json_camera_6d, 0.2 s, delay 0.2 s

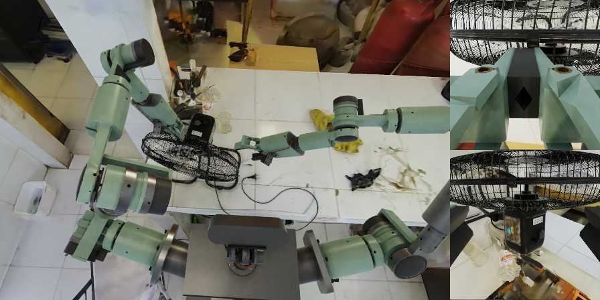R 64 7 864, -70 13 71, -69 -40 -60, 75. L -154 -51 864, 30 44 85, -90 -15 40, 0. Camera 1235, 0 -48 -88
{"right": {"position": [0.064, 0.007, 0.864], "rotation": [-0.208, 0.906, -0.369, -0.688, -0.404, -0.603], "gripper": 0.075}, "left": {"position": [-0.154, -0.051, 0.864], "rotation": [-0.306, 0.886, -0.349, -0.902, -0.154, 0.403], "gripper": 0.000}}

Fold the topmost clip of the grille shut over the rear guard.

{"right": {"position": [0.064, 0.007, 0.864], "rotation": [-0.209, 0.906, -0.369, -0.688, -0.404, -0.603], "gripper": 0.075}, "left": {"position": [-0.153, -0.049, 0.868], "rotation": [-0.310, 0.882, -0.354, -0.902, -0.155, 0.403], "gripper": 0.000}}
